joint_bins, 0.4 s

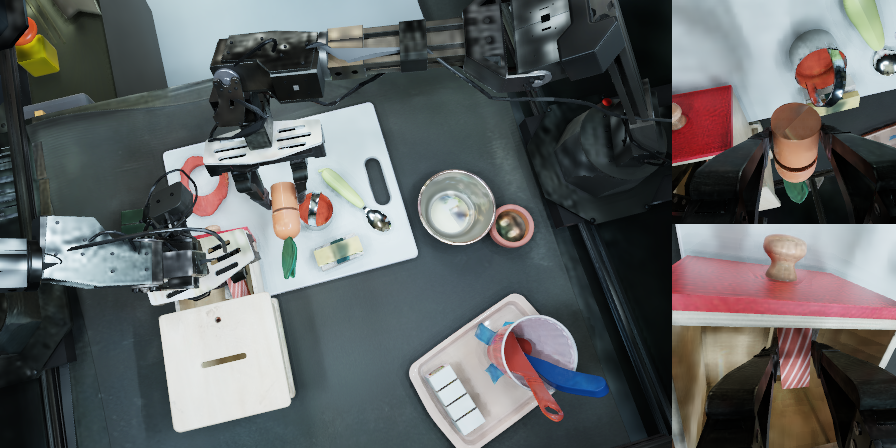R joints -7 2 39 6 37 -108, 32 -126 55, -4 22 -97, -12 97 22, 24. L joints -14 37 -28 21 90 81, -41 -24 111, 39 8 -92, 12 98 14, 35. Camera 156 -8 769, -21 7 -97, 26 96 1

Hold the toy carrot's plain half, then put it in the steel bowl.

128 126 128 127 130 129 143 123 109 157 143 135 172 121
